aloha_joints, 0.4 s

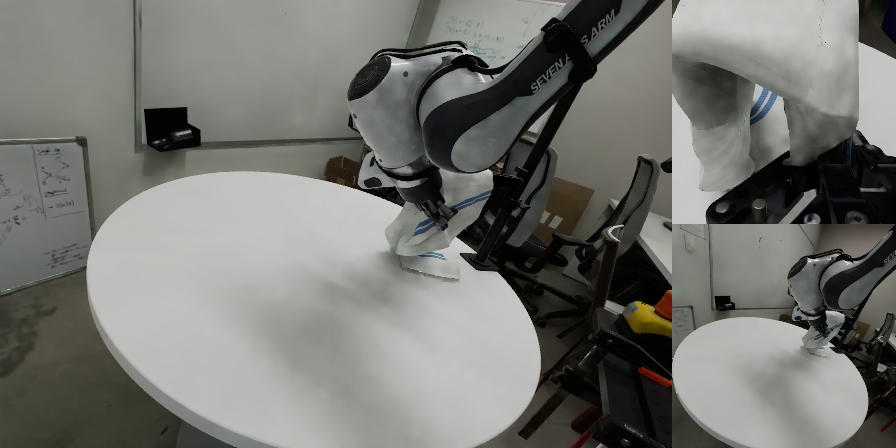R joints 2 38 -4 -111 -49 114 -26, 502 -168 141, -33 -69 -64, -90 43 0, 9. Camera 378 460 360, 44 -79 -42, -78 -57 26
[0.043, 0.670, -0.068, -1.944, -0.847, 1.992, -0.462, 0.11]

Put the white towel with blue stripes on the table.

[0.120, 0.585, -0.019, -1.918, -0.801, 1.879, -0.515, 0.00]
